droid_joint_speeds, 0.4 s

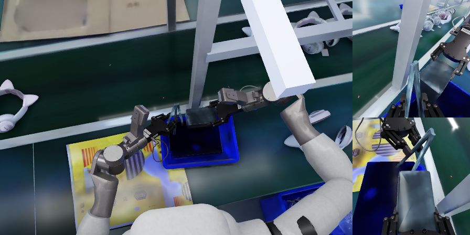R joints 27 61 -32 -93 26 12 70, 406 -197 152, 8 76 -64, 99 -11 0, 56. L joints -2 13 25 -113 -16 42 -28, 418 -59 169, 46 -83 -32, -80 -54 24, 27. Camera 107 -9 1072, 32 -7 -94, -20 -98 0

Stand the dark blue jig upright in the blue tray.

[0.12, 0.10, -0.20, 0.10, 0.12, -0.14, -0.04, 0.79, -0.02, -0.06, 0.07, 0.07, 0.04, -0.03, 0.04, 1.00]
